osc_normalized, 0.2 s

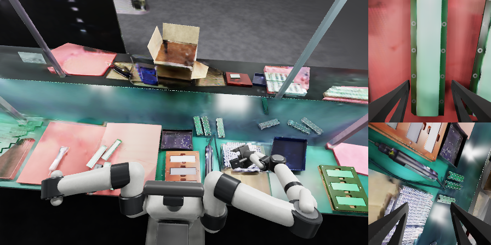R 285 -298 280, 36 48 -80, 75 36 56, 61. L 175 463 40, 37 -1 -93, -6 -100 -1, 61. Camera -154 -23 1235, 56 0 -83, 4 -100 3

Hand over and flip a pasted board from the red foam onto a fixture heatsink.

[0.000, 0.000, 0.000, 0.000, 0.000, 0.000, -0.39, -0.007, -0.002, 0.001, -0.008, 0.001, 0.003, 0.23]
